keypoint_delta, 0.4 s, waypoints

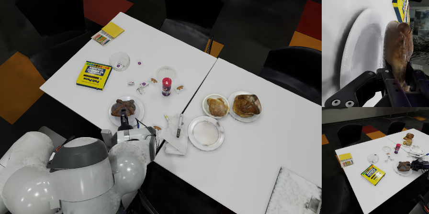R -179 1012 481, -19 37 91, -4 -93 37, 23. Camera 1072, 1 89 45, 100 -1 0

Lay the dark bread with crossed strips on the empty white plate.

R504499506506506498502498501
